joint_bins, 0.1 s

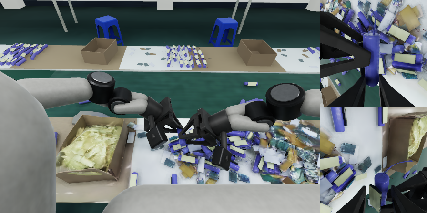R joints -62 71 -83 -129 -49 -28 -13, 318 -18 135, 5 73 -69, 0 69 73, 34. L joints -56 61 -72 -118 -34 -38 -23, 355 3 132, -6 -73 -68, -12 68 -72, 18. Torso joints 598. Base. Camera 64 59 526, 70 -1 -72, -1 -100 0

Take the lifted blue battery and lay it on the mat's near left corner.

128 128 128 128 128 128 128 112 127 128 128 127 129 128 127 36 128 128 128 128
